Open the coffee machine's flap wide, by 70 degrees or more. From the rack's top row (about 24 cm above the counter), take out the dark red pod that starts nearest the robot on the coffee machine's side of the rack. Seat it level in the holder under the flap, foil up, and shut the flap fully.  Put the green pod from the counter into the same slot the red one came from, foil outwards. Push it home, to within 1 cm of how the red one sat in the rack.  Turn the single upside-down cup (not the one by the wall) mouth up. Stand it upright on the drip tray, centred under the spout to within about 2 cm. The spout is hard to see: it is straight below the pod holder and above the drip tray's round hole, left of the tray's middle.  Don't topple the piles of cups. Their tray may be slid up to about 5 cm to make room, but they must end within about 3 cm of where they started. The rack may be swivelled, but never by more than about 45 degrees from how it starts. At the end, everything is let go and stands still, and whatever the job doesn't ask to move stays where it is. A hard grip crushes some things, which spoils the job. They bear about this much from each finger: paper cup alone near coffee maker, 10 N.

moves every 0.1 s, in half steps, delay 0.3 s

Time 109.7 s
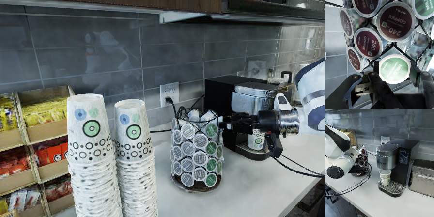C519 R547570410406513532468500405056e629487299

R507490497
R507490497
R507490497
R507490497
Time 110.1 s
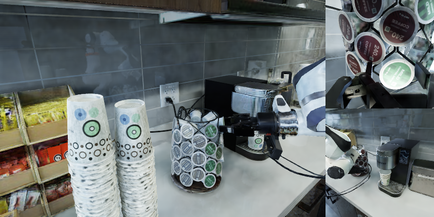C519 R547571410406513531468500405067e628487299

R507492497
R507492495
R507494495
R505498496
R510498494
R517500489
R523500487
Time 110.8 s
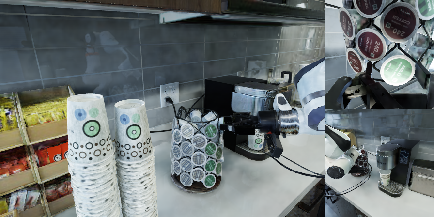C519 R547570410406513531469500405066e629487299

R526498485
R535496480
R542494477
R555490472
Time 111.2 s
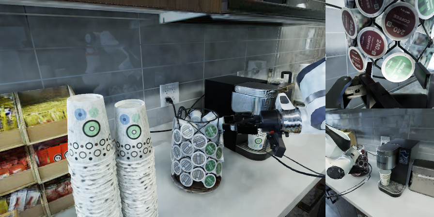C519 R550570410406513531469500405066e630487297

R563488469
R559488470
R551488471
R541490473
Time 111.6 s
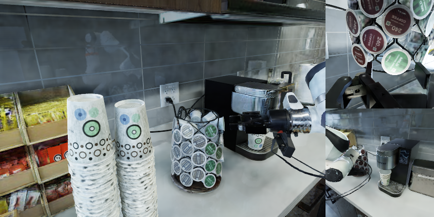C519 R557569408406514531469500405066e633487294

R532492477
R527496481
R521496483
R520498486
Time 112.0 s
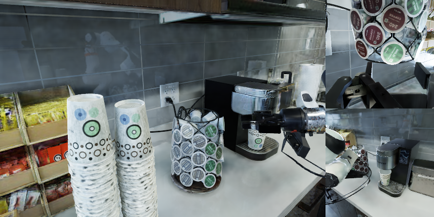C519 R565567405406513531469500405066e637488289

R518498486
R519498488
R517498489
R512498491
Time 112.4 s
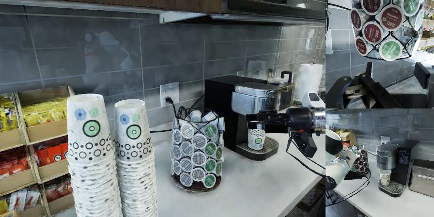C519 R568566403406513531469500405066e639488286

R505500491
R502500493
R500502494
R500502496
